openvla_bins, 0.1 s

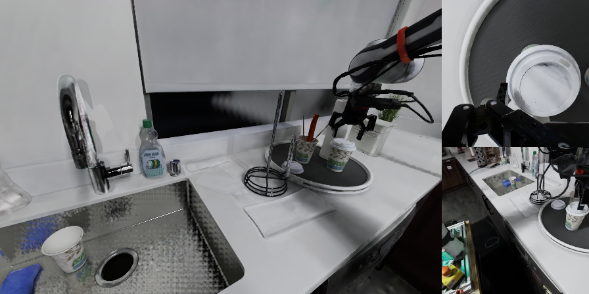R 514 -35 707, -4 91 42, -97 -13 20, 88. Camera 406, 5 -91 -42

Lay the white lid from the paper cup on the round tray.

128 130 129 128 128 128 255
